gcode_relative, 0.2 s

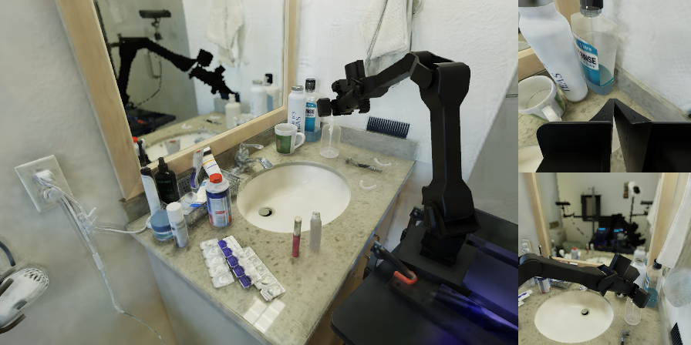R 436 -372 179, 64 -54 -55, -65 -76 0, 0. Camera 44 577 509, 54 -67 -51, -79 -62 -2

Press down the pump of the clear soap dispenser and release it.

G91 G1 X0.1 Y0.6 Z-2.4
